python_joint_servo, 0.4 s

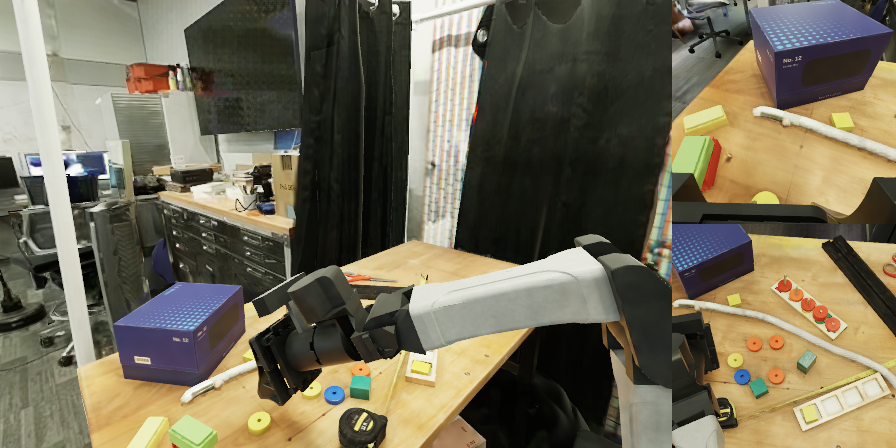R joints 28 101 80 -8 11 6, 464 218 71, 85 24 -48, 27 -96 0, 48. Camera 66 440 447, 71 -66 -25, -69 -73 -4
arm.servo_j([0.493, 1.770, 1.400, -0.139, 0.192, 0.108])
arm.gripper.move(0.048)

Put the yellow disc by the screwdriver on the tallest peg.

arm.servo_j([0.530, 1.777, 1.360, -0.106, 0.185, 0.098])
